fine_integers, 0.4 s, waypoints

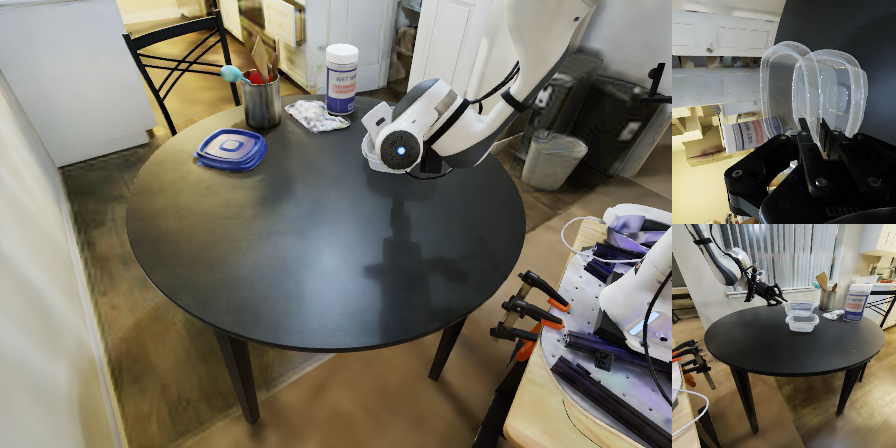R 619 -99 139, 41 -80 -44, -22 38 -90, 15. Camera 242 696 641, 42 -60 -69, -80 -60 3
61948,-9898,13871,-6046,24057,-15041,1481

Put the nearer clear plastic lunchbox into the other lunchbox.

62654,-11441,14759,-6332,23601,-14993,20
